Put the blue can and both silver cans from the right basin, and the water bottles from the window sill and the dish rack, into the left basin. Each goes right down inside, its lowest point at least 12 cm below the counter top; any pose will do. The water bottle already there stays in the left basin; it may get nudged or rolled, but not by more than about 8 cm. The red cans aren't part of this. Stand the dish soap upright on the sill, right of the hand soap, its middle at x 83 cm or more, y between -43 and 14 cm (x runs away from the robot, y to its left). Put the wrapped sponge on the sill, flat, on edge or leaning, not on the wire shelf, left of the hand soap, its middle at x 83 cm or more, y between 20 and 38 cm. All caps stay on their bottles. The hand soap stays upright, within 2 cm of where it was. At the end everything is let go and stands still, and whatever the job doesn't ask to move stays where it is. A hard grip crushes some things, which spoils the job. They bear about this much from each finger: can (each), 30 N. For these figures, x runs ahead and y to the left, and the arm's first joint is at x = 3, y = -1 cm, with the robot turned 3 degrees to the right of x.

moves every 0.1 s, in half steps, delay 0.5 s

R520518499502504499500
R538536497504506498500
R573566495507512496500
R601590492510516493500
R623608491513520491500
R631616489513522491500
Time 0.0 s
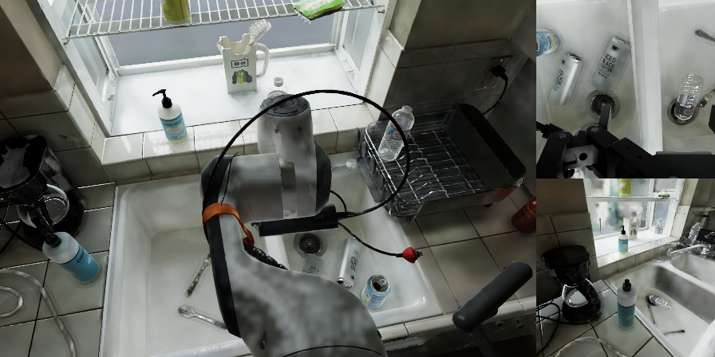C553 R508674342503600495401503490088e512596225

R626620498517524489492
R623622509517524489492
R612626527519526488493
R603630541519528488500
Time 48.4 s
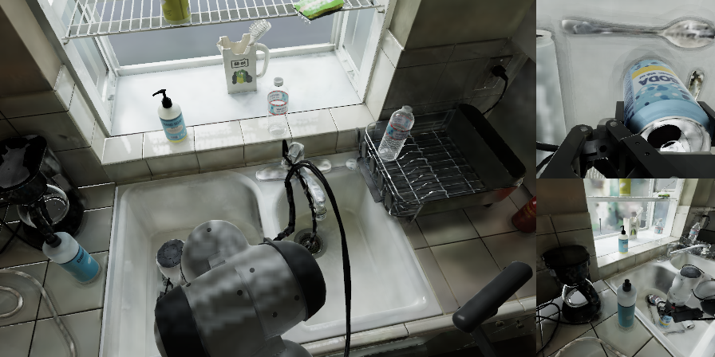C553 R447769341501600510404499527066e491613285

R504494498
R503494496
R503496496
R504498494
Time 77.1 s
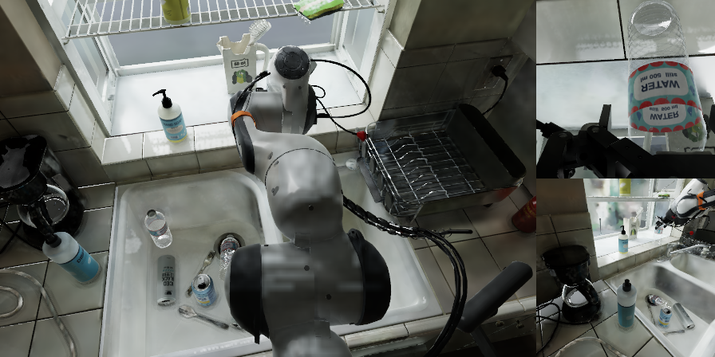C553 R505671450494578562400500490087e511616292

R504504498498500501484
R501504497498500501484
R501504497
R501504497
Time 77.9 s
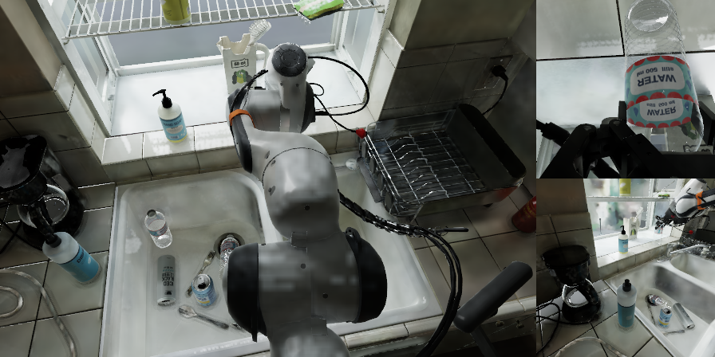C553 R504671451494578562400500490062e511617293

R499436494
R498416496
R496428496
R496448496
R496470496
R496482496
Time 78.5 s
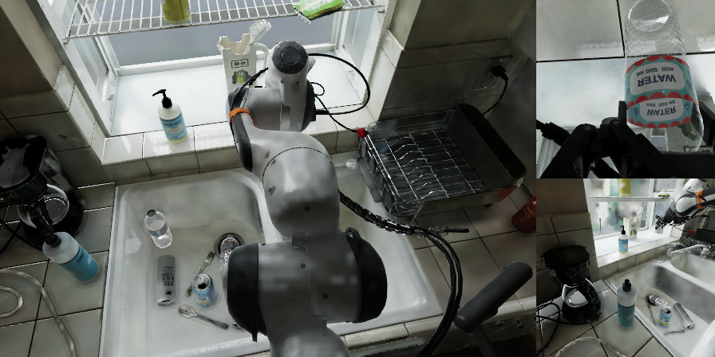C553 R504670450494579561400500490061e511617293

R495484494
R496484496
R496484496
R496486496
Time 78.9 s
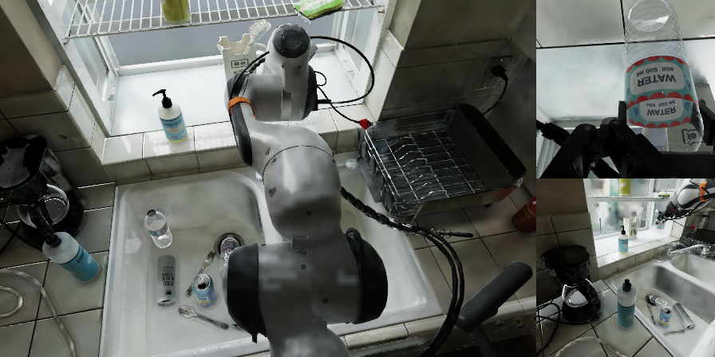C553 R505662451494579561400500490061e511617292

R496490496
R496496496
R494502496
R496506497
R496506497
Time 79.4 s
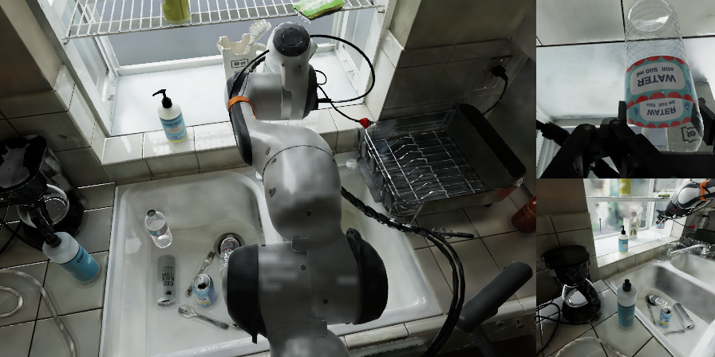C553 R505661450494579561400500490061e511616292

R498506496
hold
hold
hold
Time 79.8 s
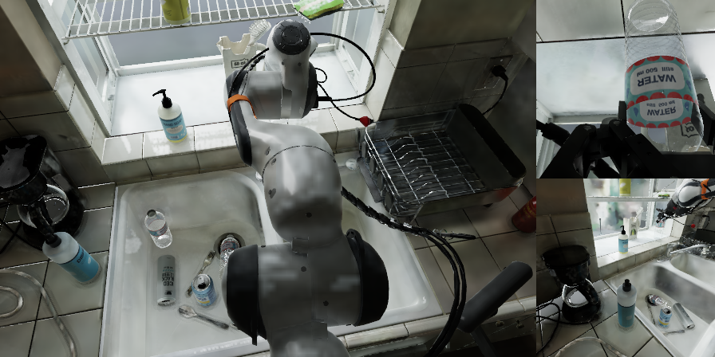C553 R504659450494579561400500490061e511616292

hold
hold
hold
R490480485500496500490
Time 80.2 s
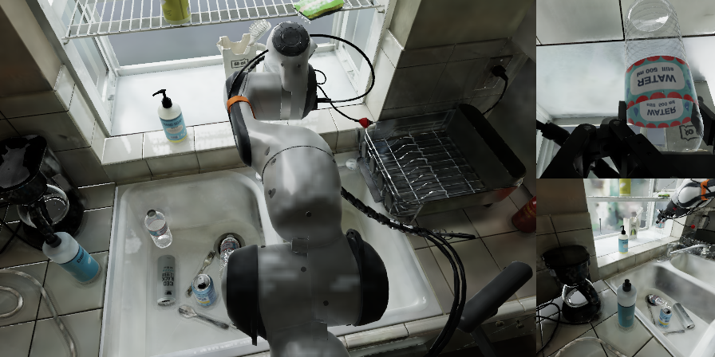C553 R504660450494579561400500490061e511616291

R480462470
R461474430499490498490
R444496396498486496490
R431532369498482496490
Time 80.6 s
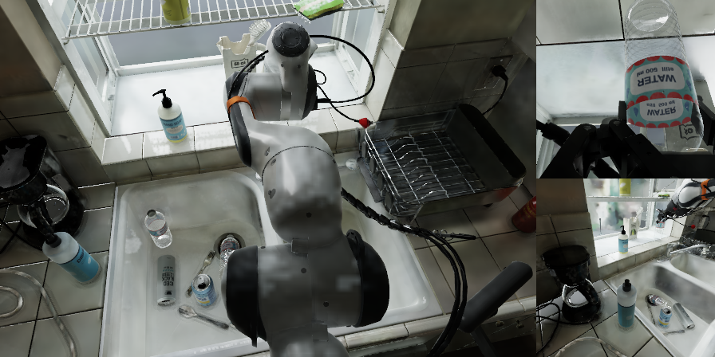C553 R504660450494579561400500490061e510615291

R425560354497480495490
R424582350496478493490
R422594351496478493490
R418600362497478495490
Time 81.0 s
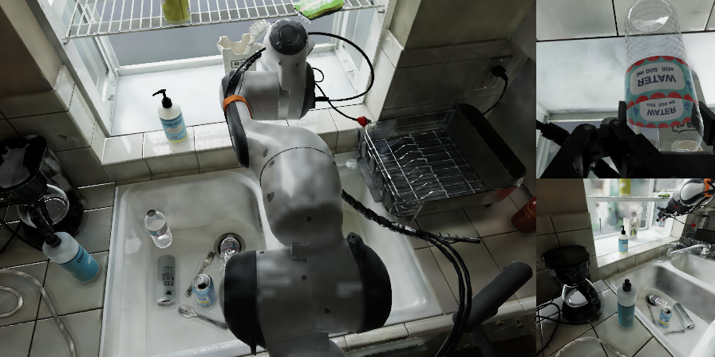C553 R501656446493578562401499489061e510612287

R416602372497478495490
R414604384497478495490
R411602397498478496490
R406604410501478497490
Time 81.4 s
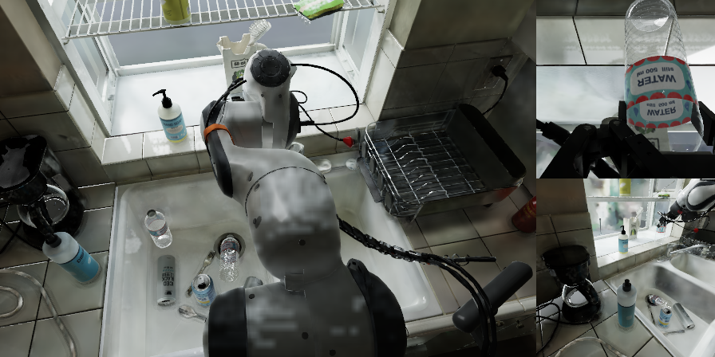C553 R488664428488579560402500481061e508604273

R403608421501476497490
R399614436504476498490
R396618451504474500490
R389626479508474503490
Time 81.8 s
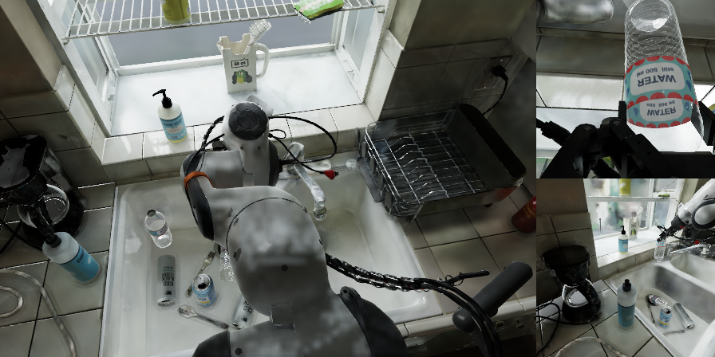C553 R474680409483580557404500472061e506600263

R385634501511472504490
R387640525513474505490
R388646540515474504490
R401648549513478505490
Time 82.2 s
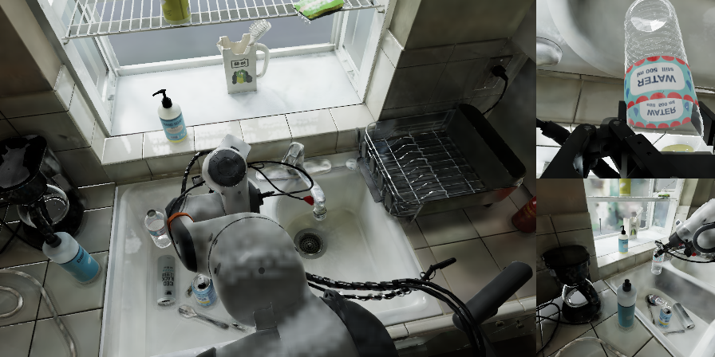C553 R460697395478580555407500463061e504600262

R407648555513478505490
R428640553511484504490
R444632550510486502490
R460614542509488500490
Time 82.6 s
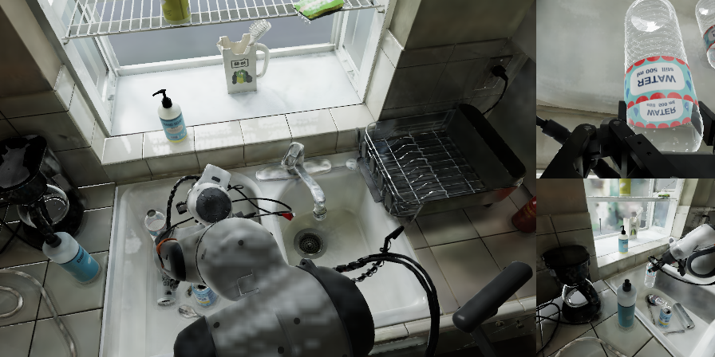C553 R445716390470577556412500452061e500605274

R471596537508490498490
R477572534505490497490
R479556530505492497490
R478532529505492497490
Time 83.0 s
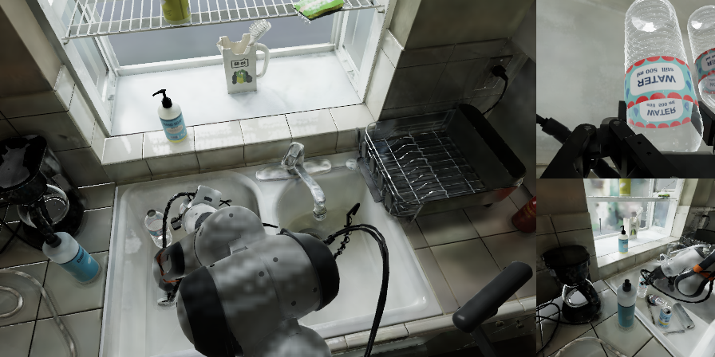C553 R435737392464574557415499447061e496618291

R480518528505490497490
R480510523505490497490
R482506522505490497490
R484508521505492497490
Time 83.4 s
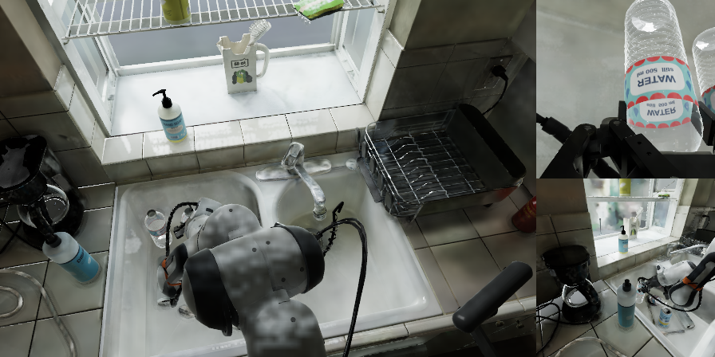C553 R433751394463574557416499446061e494628301

R485510519505492497490
R487510518505492497526
R488510512504494498526
R493508508502498499526
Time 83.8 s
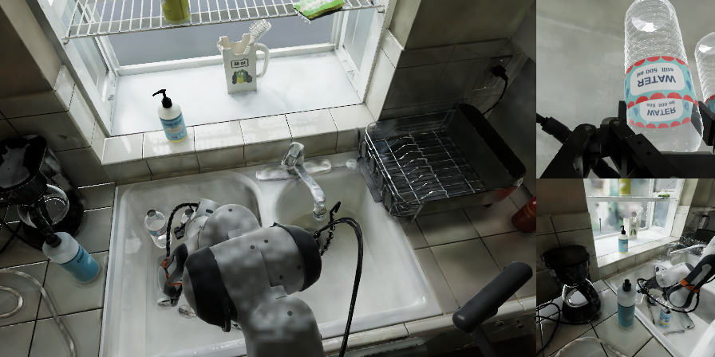C553 R433754395463573557416499446061e493631303

R497504504500500500517
R500498500500500500505
R501496497
R503496496
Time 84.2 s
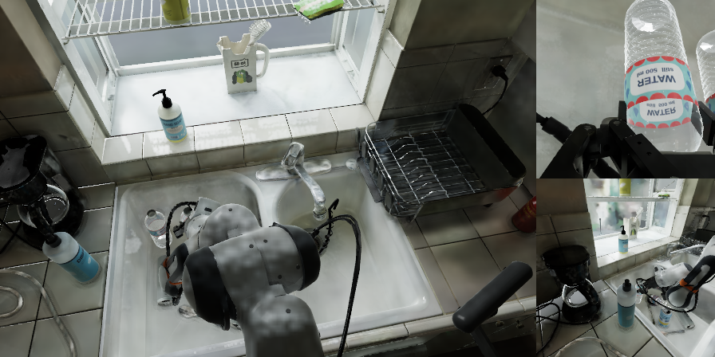C553 R431754397462573557417501444066e493632303

R503496496
R503496496
R503496496
R503496496
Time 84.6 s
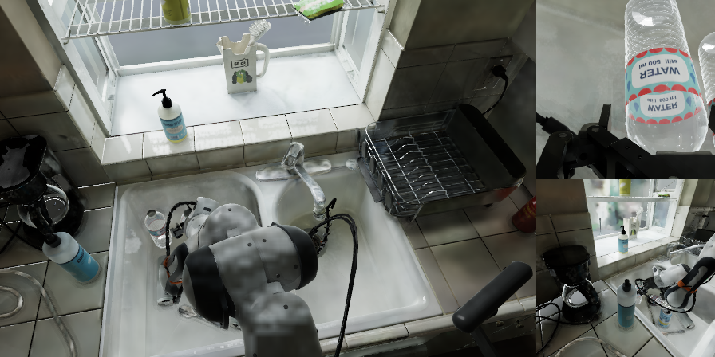C553 R430755398462572557418502443087e492634304

R503496496
R503496496
R503496496
R503496496
R503496496
R504498494
R504500494
R504500494
R503500496
hold
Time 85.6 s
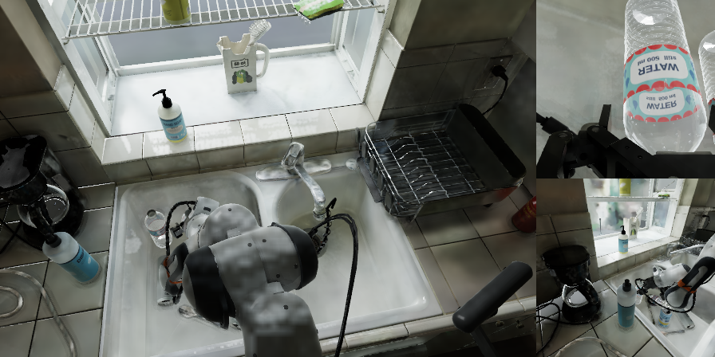C553 R430755398462572558418502443087e492634304

hold
hold
hold
R510482488
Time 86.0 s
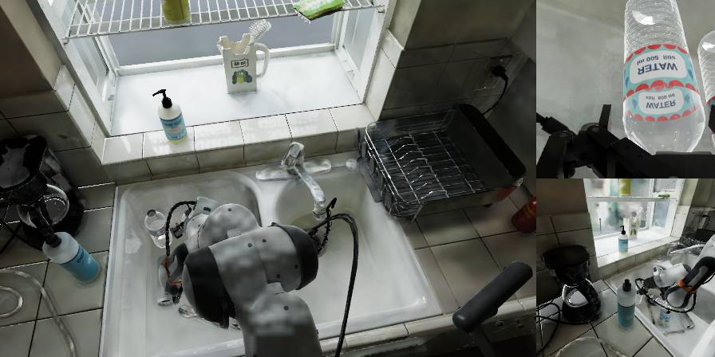C553 R430755397462572558418502443087e492633304

R517460476
R523424451
R525392429
R507370405500498500500
R491360386500496500500
R470364376497494499500
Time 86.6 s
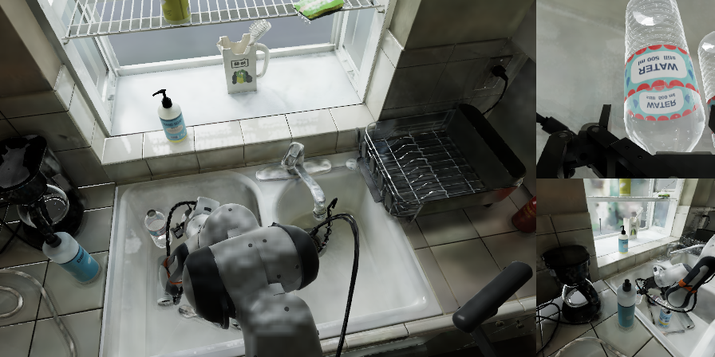C553 R431754397462572558418502443087e493632303

R457370376496494497500
R447374379499494498500
R440376383500496500500
R432378382501494502500
